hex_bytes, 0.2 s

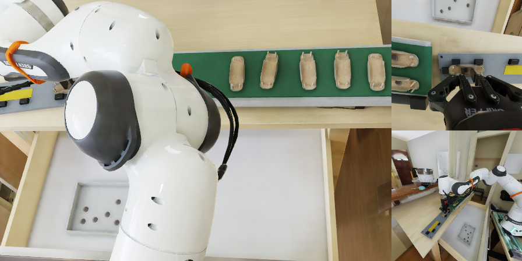R -465 815 650, 0 100 0, -100 0 -1, 22. Camera 848, -15 85 50, 98 17 0

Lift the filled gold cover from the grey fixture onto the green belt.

7FC80E77A8007F8774BF5
